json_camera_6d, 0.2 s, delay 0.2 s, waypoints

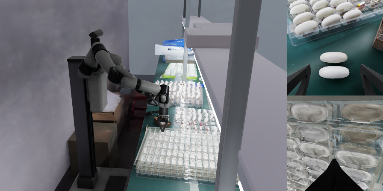R 114 206 1609, -6 100 0, 17 1 98, 0. L 120 63 2093, 70 67 -26, -56 29 -78, 73. Camera 859, 0 -94 -34
{"right": {"position": [0.114, 0.206, 1.609], "rotation": [-0.983, -0.057, 0.175, 0.175, 0.013, 0.985], "gripper": 0.000}, "left": {"position": [0.120, 0.063, 2.093], "rotation": [0.444, -0.686, -0.576, -0.560, 0.289, -0.776], "gripper": 0.073}}

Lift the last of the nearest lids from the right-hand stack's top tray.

{"right": {"position": [0.110, 0.219, 1.614], "rotation": [-0.982, -0.059, 0.180, 0.179, 0.014, 0.984], "gripper": 0.000}, "left": {"position": [0.122, 0.061, 2.093], "rotation": [0.434, -0.691, -0.578, -0.563, 0.293, -0.773], "gripper": 0.074}}
